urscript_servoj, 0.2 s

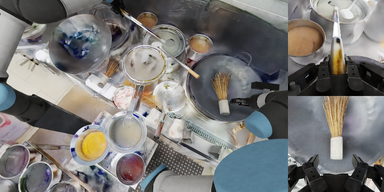R joints -205 -74 117 -145 -78 -46, 577 -511 279, 27 11 -96, 38 -92 0, 69. L joints -181 -23 40 -104 -135 81, 858 396 235, -4 -71 -70, -98 -9 15, 25. Camera 140 -200 929, 32 19 -93, 51 -86 0
servoj([-3.5787, -1.2860, 2.0490, -2.5356, -1.3528, -0.8033]) # right
rq_move(47) # right
servoj([-3.1543, -0.4028, 0.6943, -1.8152, -2.3622, 1.4148]) # left
rq_move(181) # left

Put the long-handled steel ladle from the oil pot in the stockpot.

servoj([-3.1597, -0.3956, 0.6867, -1.8114, -2.3503, 1.4143]) # left
rq_move(255) # left
